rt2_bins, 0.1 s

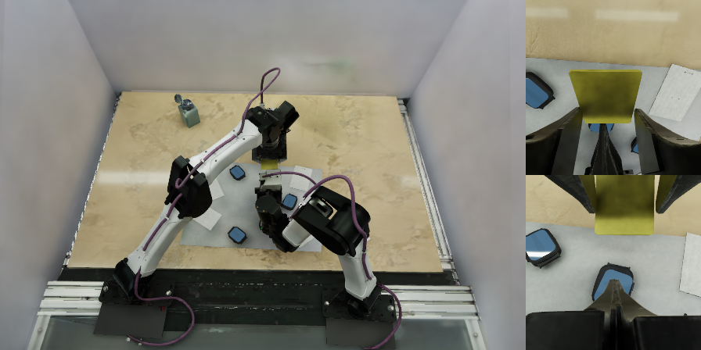R 349 -34 36, 97 12 -21, 13 -99 0, 0. L 418 -36 88, 39 -2 -92, 6 -100 4, 53. Camera -156 -34 966, 50 1 -86, 6 -100 2

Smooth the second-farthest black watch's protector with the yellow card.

0 129 129 127 127 128 133 255 128 128 128 128 128 128 218
